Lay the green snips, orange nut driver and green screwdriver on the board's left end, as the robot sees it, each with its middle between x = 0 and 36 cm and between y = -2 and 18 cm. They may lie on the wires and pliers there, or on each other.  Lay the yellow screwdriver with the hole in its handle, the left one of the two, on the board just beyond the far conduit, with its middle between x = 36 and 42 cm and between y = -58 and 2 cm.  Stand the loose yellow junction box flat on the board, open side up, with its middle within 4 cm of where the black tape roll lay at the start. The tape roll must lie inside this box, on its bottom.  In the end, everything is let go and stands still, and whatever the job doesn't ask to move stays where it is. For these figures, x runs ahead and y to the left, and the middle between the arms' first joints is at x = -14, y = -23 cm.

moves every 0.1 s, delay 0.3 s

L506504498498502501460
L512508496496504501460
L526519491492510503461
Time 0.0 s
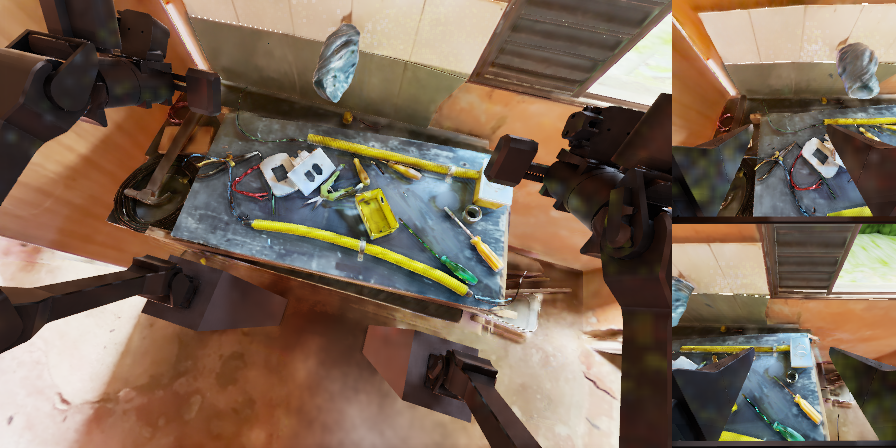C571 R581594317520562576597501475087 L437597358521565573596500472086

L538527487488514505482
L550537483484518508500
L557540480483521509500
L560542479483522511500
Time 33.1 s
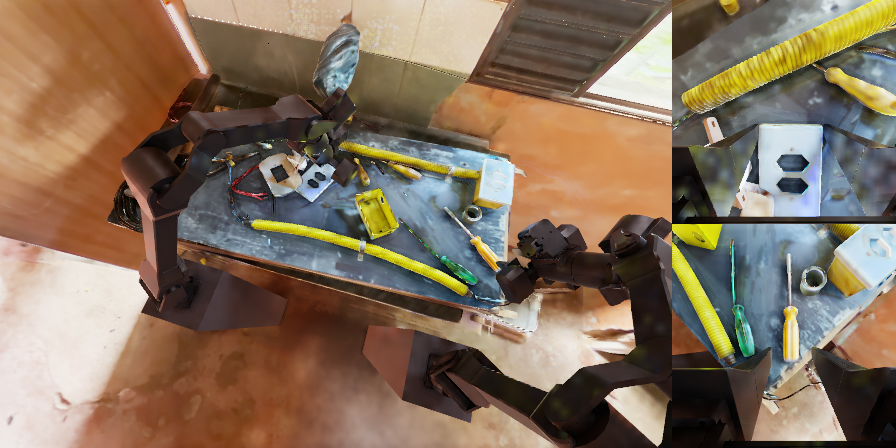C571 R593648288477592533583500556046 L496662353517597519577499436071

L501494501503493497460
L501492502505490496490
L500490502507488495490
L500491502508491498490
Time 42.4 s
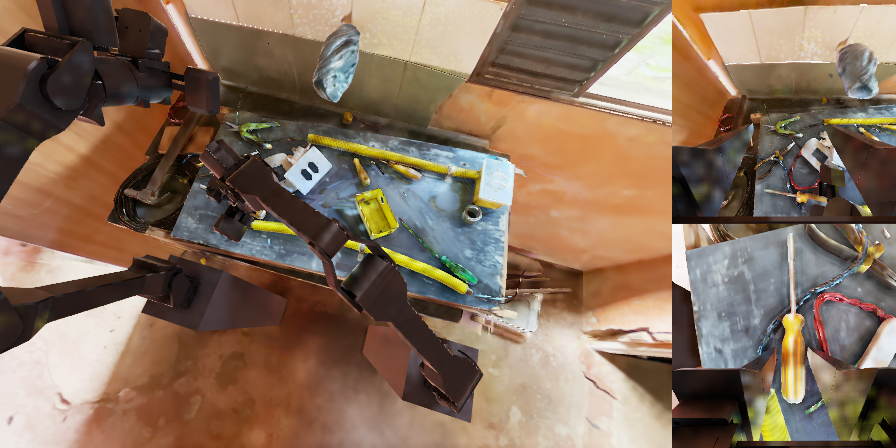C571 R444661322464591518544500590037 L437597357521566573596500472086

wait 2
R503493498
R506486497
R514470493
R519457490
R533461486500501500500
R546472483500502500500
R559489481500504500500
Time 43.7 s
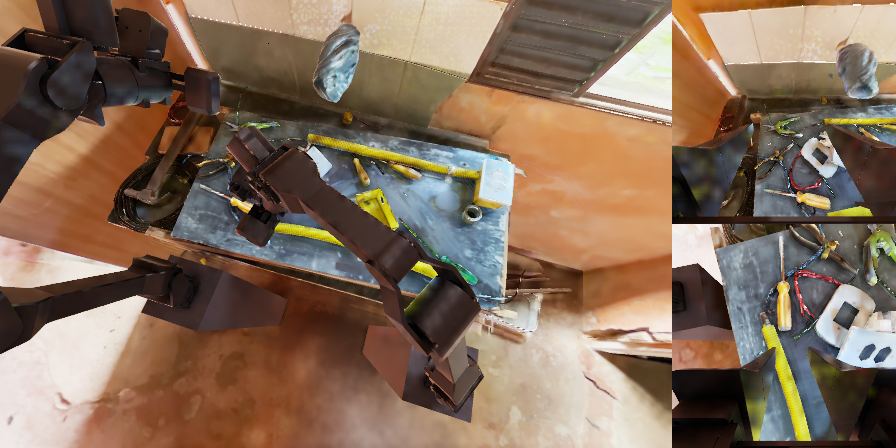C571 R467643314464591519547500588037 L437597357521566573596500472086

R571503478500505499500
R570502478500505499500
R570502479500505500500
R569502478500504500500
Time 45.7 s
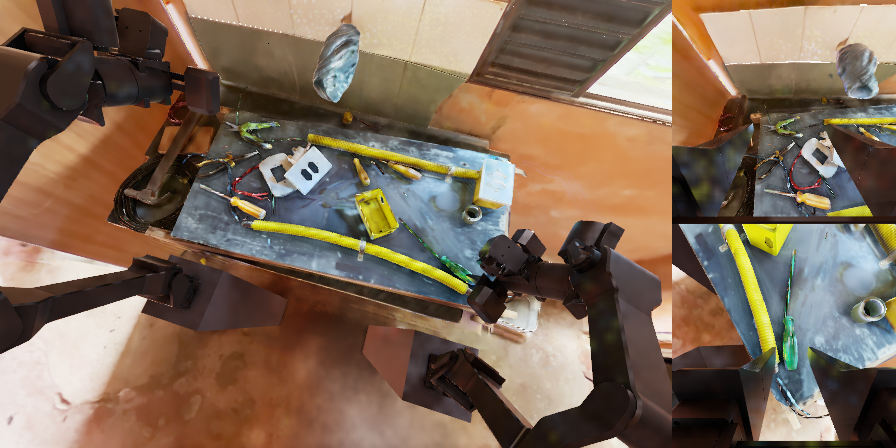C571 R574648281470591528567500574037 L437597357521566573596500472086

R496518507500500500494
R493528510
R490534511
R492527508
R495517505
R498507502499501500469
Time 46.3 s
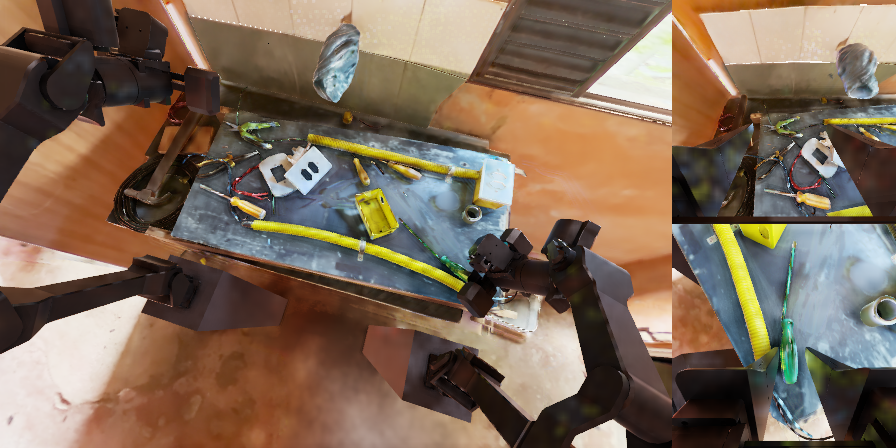C571 R572656285470591528567500574031 L437597357521566573596500472086

R498503499499500500469
R501500500500500500481
R501500499500500500482
R500500500500500500482
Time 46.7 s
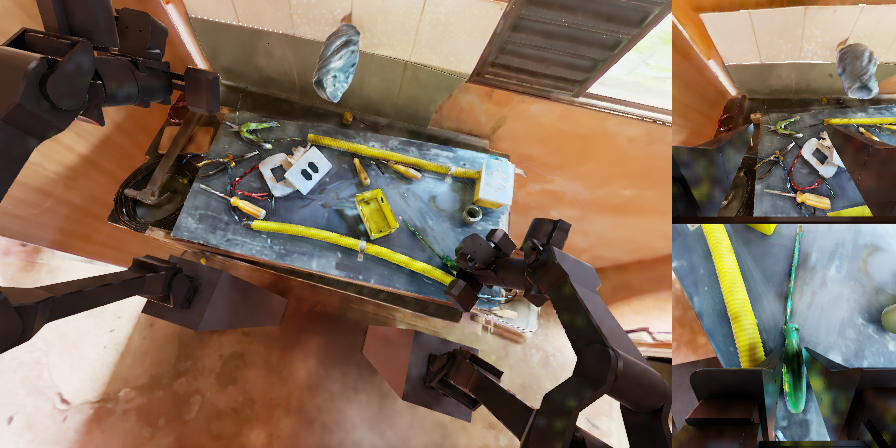C571 R570662286470591527567500574019 L437597357521566573596500472086

R499501499500500500482
R500495502
R502490505
R502476505
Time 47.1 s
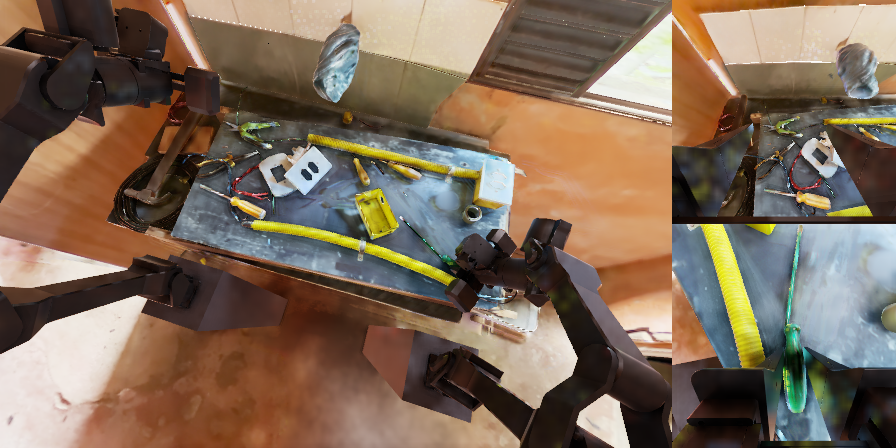C571 R570662286470591527567500574019 L437597357521566573596500472086

R501467502
R500470501
R500479500
R501490501
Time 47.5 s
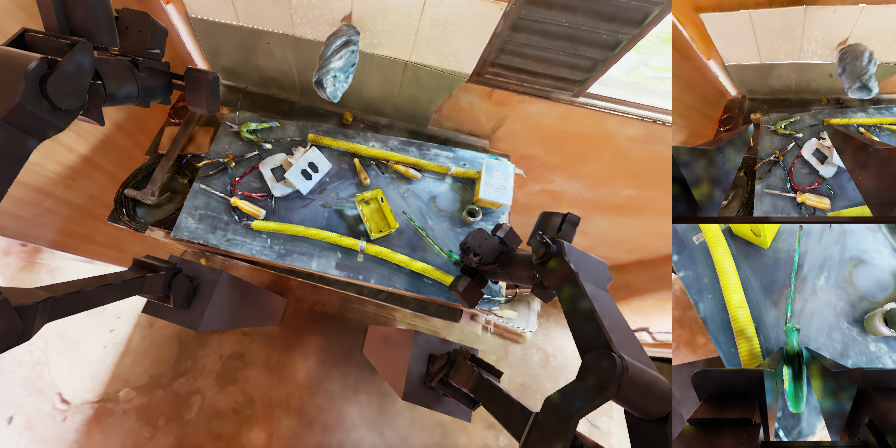C571 R570656288470591528567500574019 L437597357521566573596500472086

R500497501
hold
hold
hold
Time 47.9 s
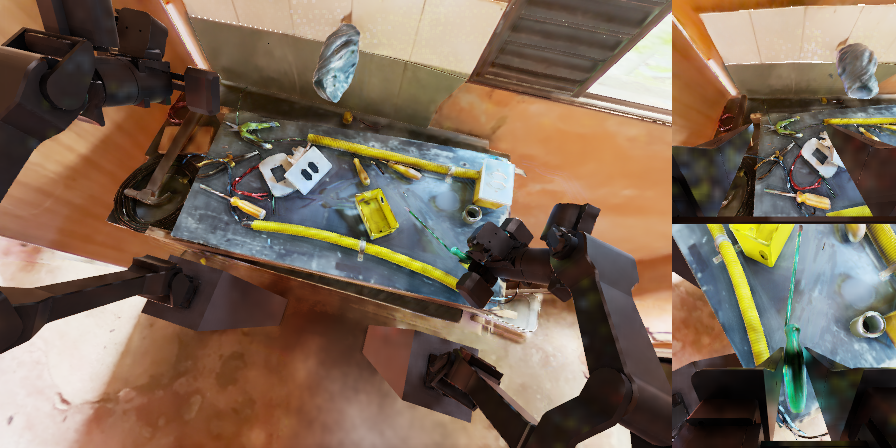C571 R570649288469591527567500574019 L437597357521566573596500472086

R493497503
R484496506
R465491514500497500490
R451488520500496500490
R438490526500495500490
R433493528500495500490
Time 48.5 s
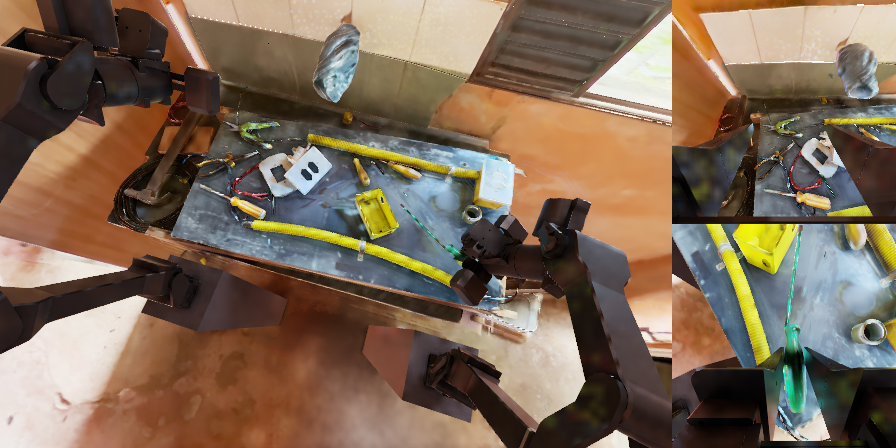C571 R565648289469591527567500575019 L437597357521566573596500472086

R429496529501495500490
R429498528501495500490
R428499524500495500490
R426498520500495500490
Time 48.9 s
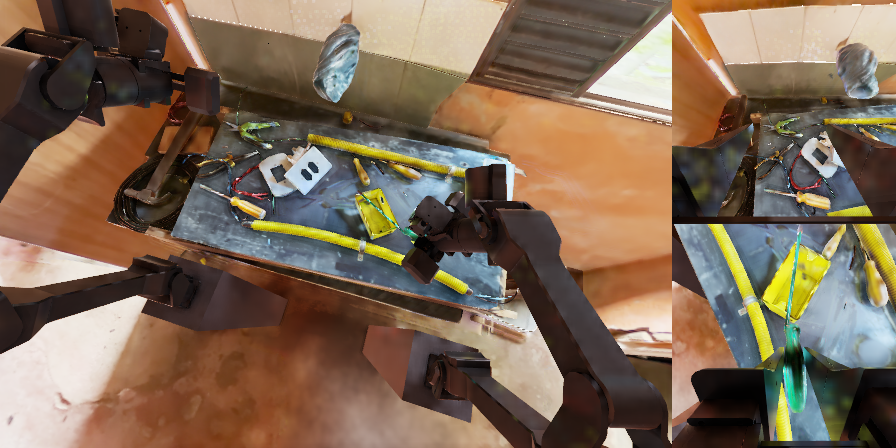C571 R540644299468592524561500579019 L437597357521566573596500472086

R424497514501495501490
R424498510501495501490
R424499505500494500490
R423498501500494500490
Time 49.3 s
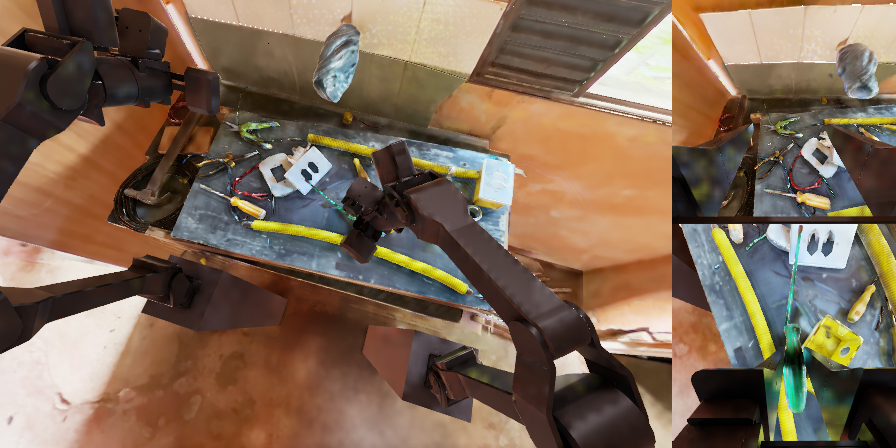C571 R511644308466592522555500583019 L437597357521566573596500472086

R423498497500495501490
R424497495500496501490
R424497494500495500490
R424497493501495500490
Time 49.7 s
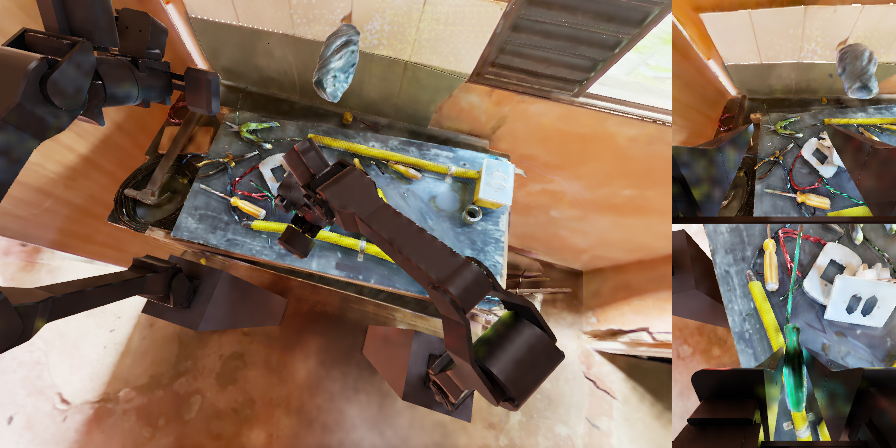C571 R480644309465591520548500587019 L437597357521566573596500472086

R434502494501496501490
R445508495500497500490
R468521498
R484530499
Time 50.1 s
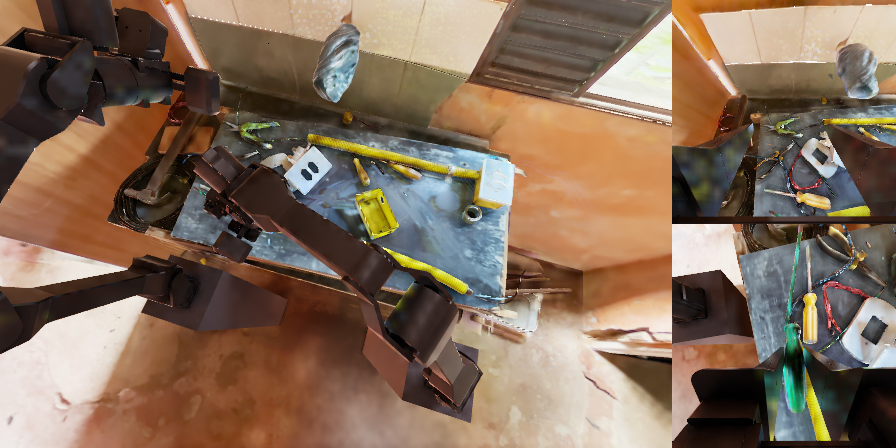C571 R450644306463591518542500591019 L437597357521566573596500472086

R495530501
R498525501
R499517501
R500513500
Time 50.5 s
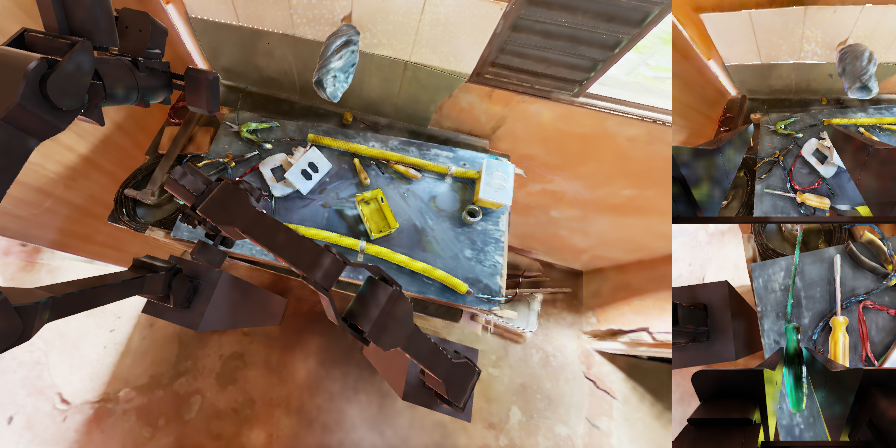C571 R439654305463592516540500591019 L437597357521566573596500472086

R500506500500499500519
R499501500500500501519
R500500500500500500518
hold
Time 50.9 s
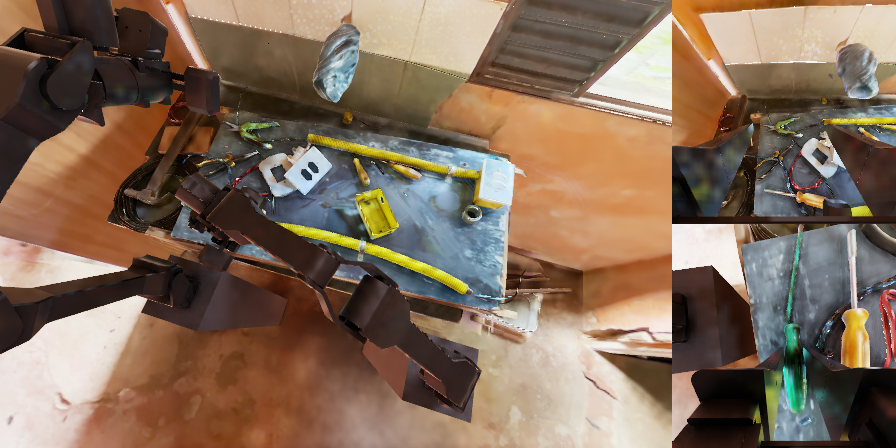C571 R438661305463592516541500591019 L437597357521566573596500472086

hold
hold
hold
hold
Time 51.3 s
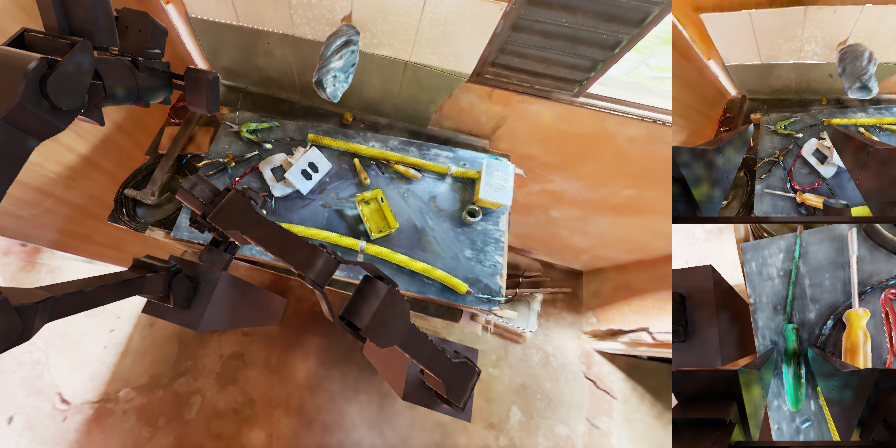C571 R438661305463592516541500591038 L437597357521566573596500472086

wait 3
R503493499
R506486498
R513471494
R520460492
R534464494500496499528
R544474497499493497528
